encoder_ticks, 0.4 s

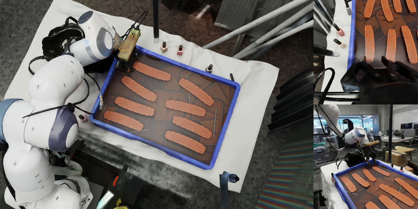R joints 4 28 -1 -105 -35 124 -62, 627 -75 102, -4 -49 -87, -100 7 1, 62. Camera 229 -324 1272, 21 7 -97, 33 -95 0
2089,2369,2035,854,1653,3460,1338,62

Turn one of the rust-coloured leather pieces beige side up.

2086,2384,2032,875,1646,3465,1325,62
